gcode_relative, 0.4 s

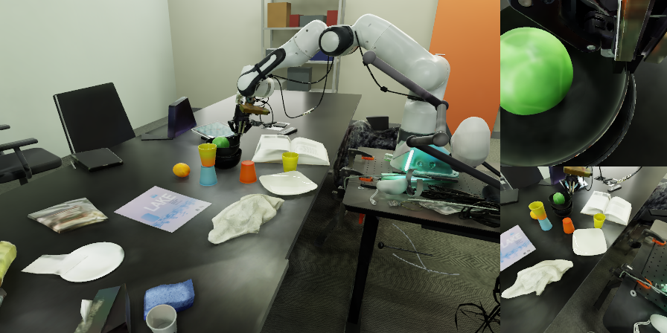R 763 -116 126, 15 17 -97, -60 -77 -22, 3. Camera 98 1264 614, 37 -85 -38, -92 -39 -1

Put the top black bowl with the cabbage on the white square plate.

G91 G1 X-40.4 Y11.1 Z27.8 A0.1 B0.3 C2.9 S0.0
